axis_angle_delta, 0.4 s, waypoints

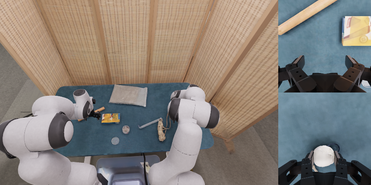R 577 -453 31, 0 -1 -100, -97 24 0, 40. L 416 298 111, 0 0 -100, 10 -100 0, 85. Camera -113 -68 1098, 64 1 -77, 4 -100 2

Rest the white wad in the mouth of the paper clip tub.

right position: -0.1 0.3 4.7; rotation: 0.32 0.95 -0.04 0.1; gripper: 0.0
left position: 0.0 0.0 0.0; gripper: 8.5
